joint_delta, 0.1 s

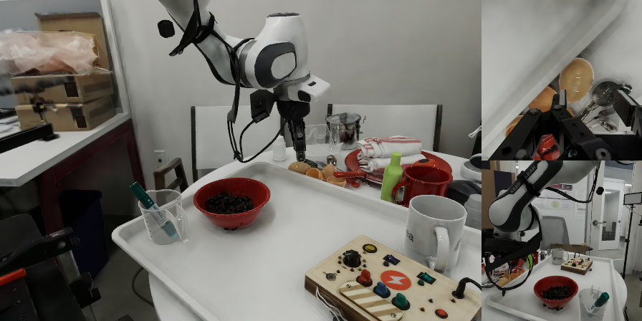R joints 21 70 -15 -65 21 145 45, 783 159 71, 20 5 -98, 66 73 17, 52. Camera 156 -364 403, 58 71 -39, 76 -65 -6

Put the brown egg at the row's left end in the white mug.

R496538495549495494507499
